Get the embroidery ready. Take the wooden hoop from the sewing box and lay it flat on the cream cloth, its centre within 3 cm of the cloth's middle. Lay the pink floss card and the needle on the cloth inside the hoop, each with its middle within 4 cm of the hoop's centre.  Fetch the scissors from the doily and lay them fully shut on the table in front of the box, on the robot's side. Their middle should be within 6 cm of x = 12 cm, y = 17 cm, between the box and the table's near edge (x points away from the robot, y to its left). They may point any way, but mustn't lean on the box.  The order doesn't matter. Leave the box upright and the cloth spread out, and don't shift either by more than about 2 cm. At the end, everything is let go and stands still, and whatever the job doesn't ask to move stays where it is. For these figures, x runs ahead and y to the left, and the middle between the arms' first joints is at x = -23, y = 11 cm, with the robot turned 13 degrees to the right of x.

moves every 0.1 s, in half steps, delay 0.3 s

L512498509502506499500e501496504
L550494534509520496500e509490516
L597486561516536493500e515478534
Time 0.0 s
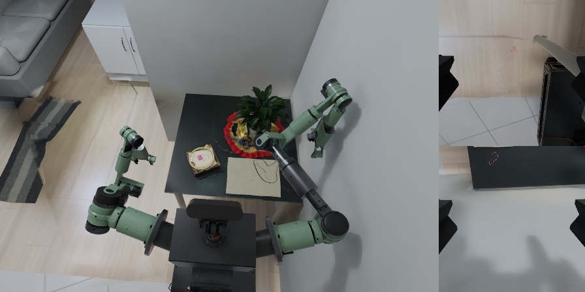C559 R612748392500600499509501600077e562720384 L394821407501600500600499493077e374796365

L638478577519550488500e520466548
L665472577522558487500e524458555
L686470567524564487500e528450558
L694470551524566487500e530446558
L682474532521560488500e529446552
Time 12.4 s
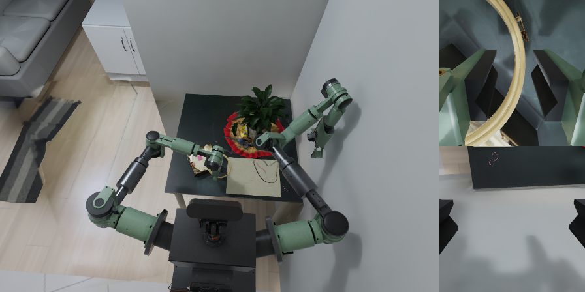C559 R612748392500600499509501600077e562720384 L498828393498600507473506404027e425739400

L500500500500500500484
L500500500500500500492
L500500500500500500492
L500500500500500500492
L500488500
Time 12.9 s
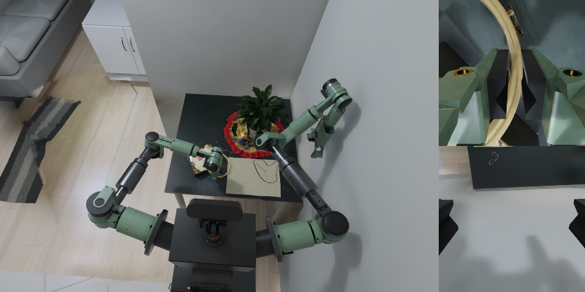C559 R612748392500600499509501600077e562720384 L497830393498600507472506404009e424740400

L500476500
L499474498
L500472500
L500472500
L502470500
L502472500
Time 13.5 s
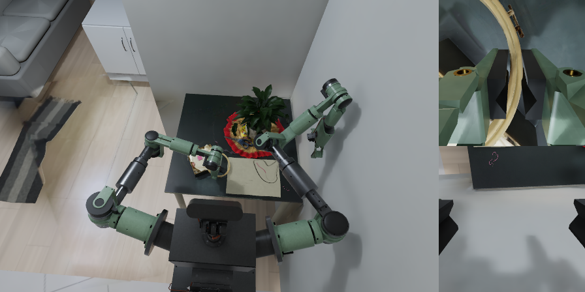C559 R612748392500600499509501600077e562720384 L497827393498600506472506404009e424738400

L500478502
L500490502
hold
hold
hold
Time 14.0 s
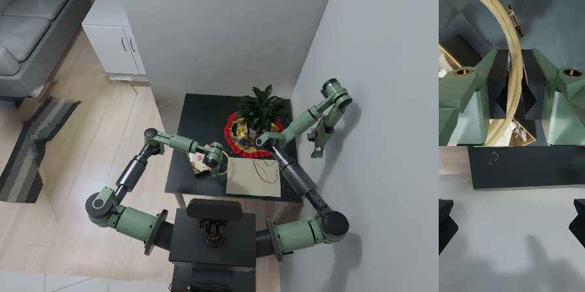C559 R612748392500600499509501600077e562720384 L497820393498600507472506404009e425735400

L535506492497500493492e512510494
L622522469489496475492e542536479
L710530444484494455492e575560458
L739526434481492450492e587570444
L710516436483492457492e579562440
L638508454488494471492e553542457
L554504478494498488492e519518482
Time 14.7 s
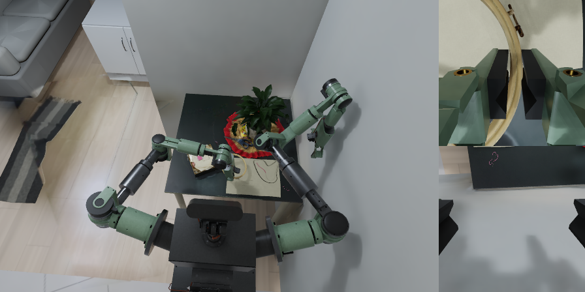C559 R612748392500600499509501600077e562720384 L528824386520598499477504403009e433742396

L509502498
L500500500
hold
hold
L500512500
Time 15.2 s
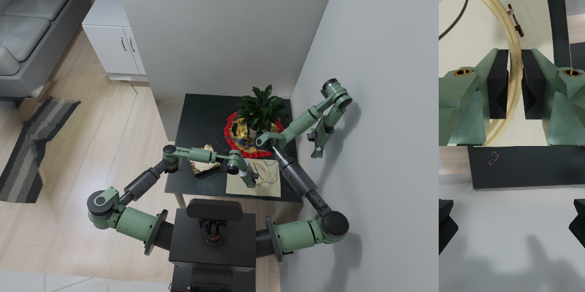C559 R612748392500600499509501600077e562720384 L552825378537593493481500402009e444750387

L500524500
L500528500
L500528500
L500528500e497494503
L499528498e499490504
L498524501
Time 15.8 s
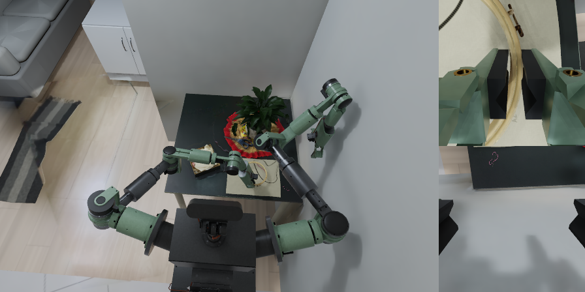C559 R612748392500600499509501600077e562720384 L552830379537593493481500402009e443752387

L500512502500500500520
L500502500500500500520
L500500500500500500518
L500500500500500500505
hold
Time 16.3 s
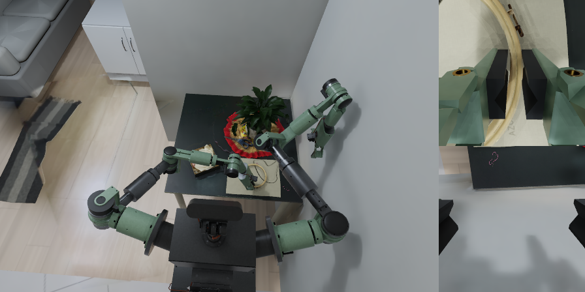C559 R612748392500600499509501600077e562720384 L552835378537593493481500402017e444752387

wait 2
L500488500
L500476500
L500480498
L500476500500500500523e499470512
L500474502500500500523e499464514
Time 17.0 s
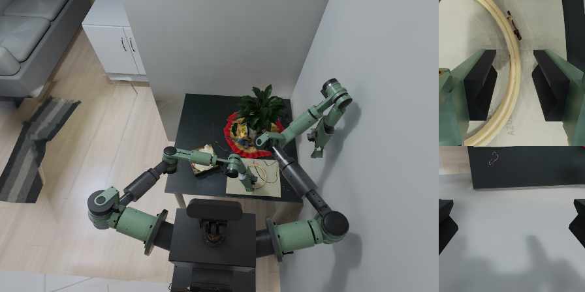C559 R612748392500600499509501600077e562720384 L552834378537593493480500402027e444751387

L501470504502500500517
L500472500
L500472500
L500472502
L500484500
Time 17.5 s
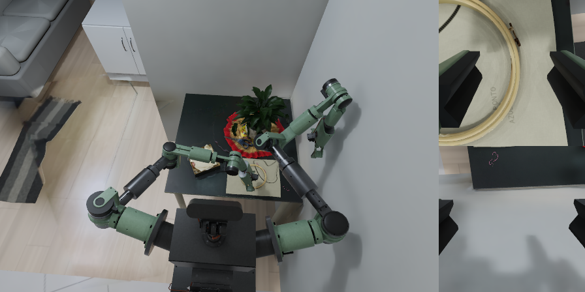C559 R612748392500600499509501600077e562720384 L552827378537593493481500402050e444745389

Le497488505
Le497490503
hold
hold
hold
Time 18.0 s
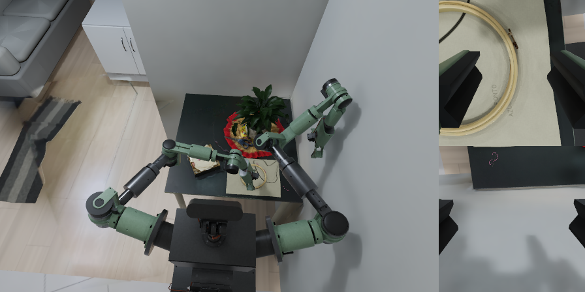C559 R612748392500600499509501600077e562720384 L552823378537593493481500402050e444742390

L483498510498498500500e479510510
L442494536492488500500e436530526
L387486570490472500500e380554538
L336482606492460500500e333572537
L292480635496450501500e302580522
L264480643502444500500e291574499
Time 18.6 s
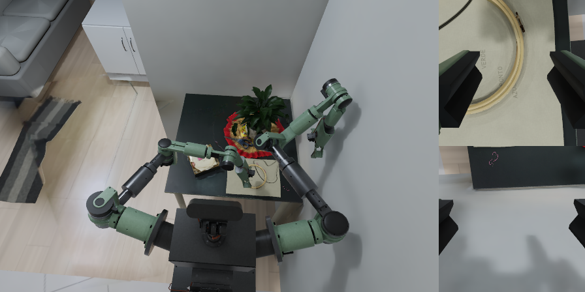C559 R612748392500600499509501600077e562720384 L544821383538592493487497401050e434745393

L261480629508446502500e304558479
L297482599509454504500e349536471
L363486559507470504500e405520476
L446496522503490503500e465506490
L491500504
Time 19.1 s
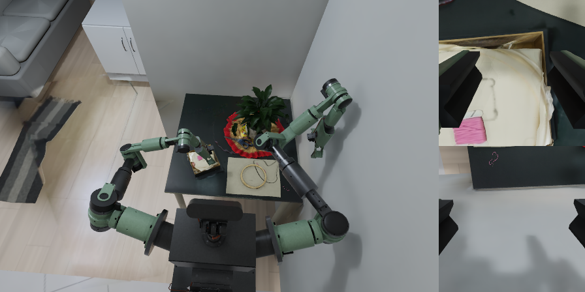C559 R612748392500600499509501600077e562720384 L488815417537592512534498406050e388762396

hold
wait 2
L499512498500498500496
L499524498
L497530497
L497528497
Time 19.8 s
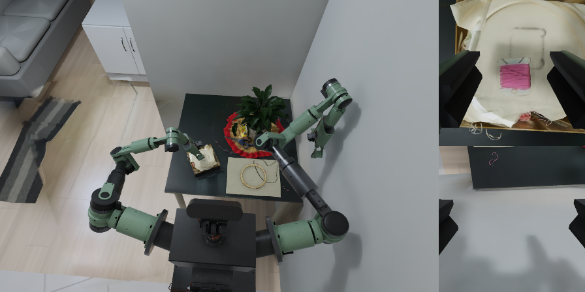C559 R612748392500600499509501600077e562720384 L476814422534592517542501409049e377765393

L497528497
L499526498
L500526500
L500524500
L500514500
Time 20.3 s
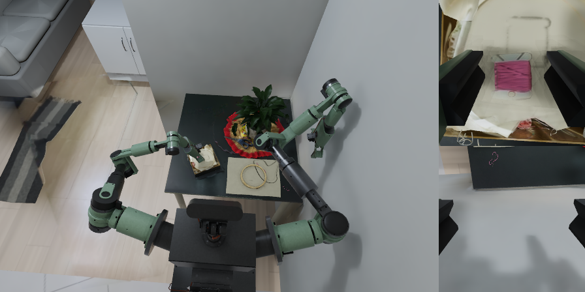C559 R612748392500600499509501600077e562720384 L475821421534592517542501409046e376768390

L500506500500500500495
L500502500500500500495
L500500500500500500494
L500500500500500500494
L500500500500500500494
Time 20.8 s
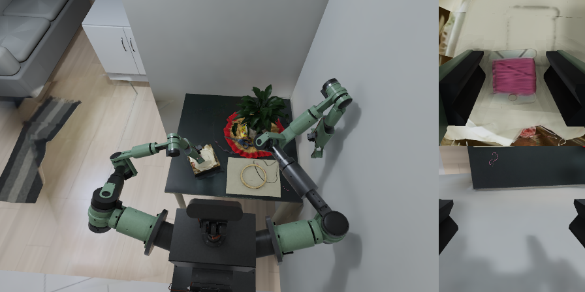C559 R612748392500600499509501600077e562720384 L475824421534592517543501409043e375770389

L500500500500500500494
L500500500500500500494
L500500500500500500495
L500500500500500500495
L500488500500500500507
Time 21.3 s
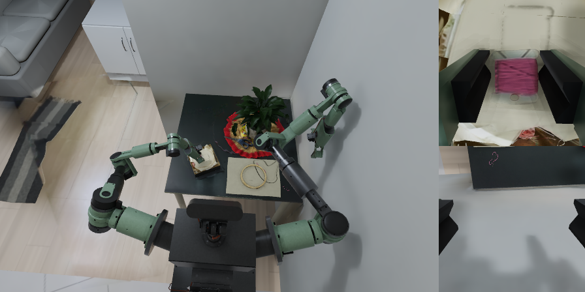C559 R612748392500600499509501600077e562720384 L476824421535592517542501409036e375770389

L500476500
L500472500
L500472500
L502470500
L502470500
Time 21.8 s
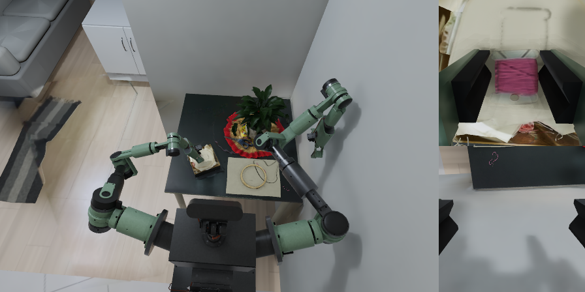C559 R612748392500600499509501600077e562720384 L475823421534593516542501409036e376769390

L500474500
L500488500
hold
hold
hold
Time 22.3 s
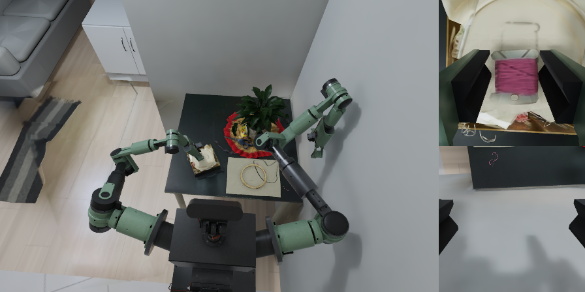C559 R612748392500600499509501600077e562720384 L476816420534593516542501409036e377766392

L528502492498502500500e519496506
L599510472493506496500e571484521
L677518444489512495500e634464533
L721520422490514498500e682442530
L740518410496512501500e710420514
L722518412503510503500e708410487
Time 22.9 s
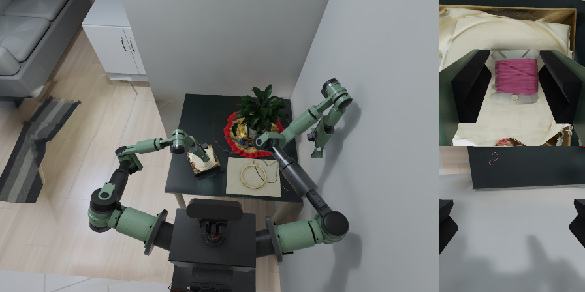C559 R612748392500600499509501600077e562720384 L489818417536593512540497408036e388762394

L689508429510508502500e686410467
L643500451514506501500e643426459
L585496470511502498500e585456468
L533498491e532482487
L506498499
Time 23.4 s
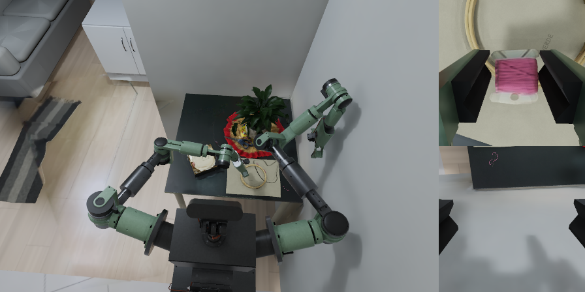C559 R612748392500600499509501600077e562720384 L544822396536593509532497405036e435744394

hold
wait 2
L500512502500500500490
L498524501
L498528501
L498530501
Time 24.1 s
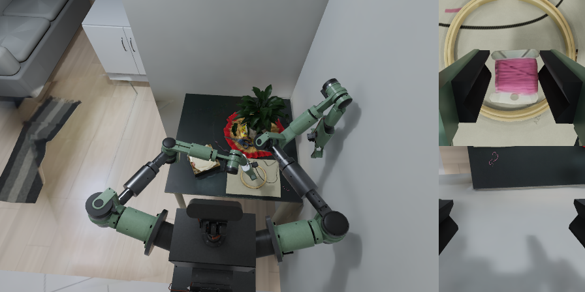C559 R612748392500600499509501600077e562720384 L552822394536592512532500405036e444739391

L498524501
L498524501e502498500
L498526501e502496500
L498524501
L498520501
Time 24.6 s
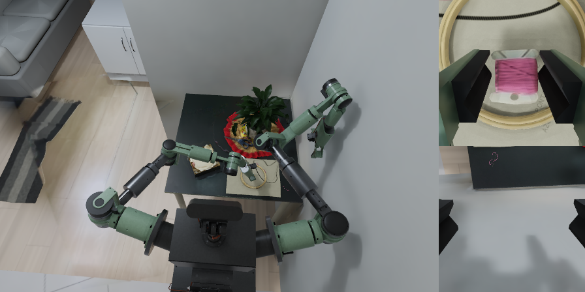C559 R612748392500600499509501600077e562720384 L551829395536592512532500405036e444742390

L498518501
L498518500
L500512500
L500504500500500500514
L500500500500500500513
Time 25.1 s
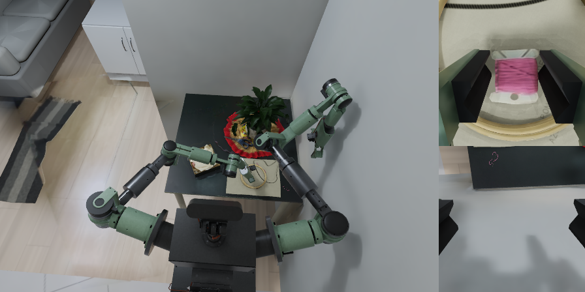C559 R612748392500600499509501600077e562720384 L551834395536592513532500405036e444743390

L500500500500500500510
hold
hold
hold
hold
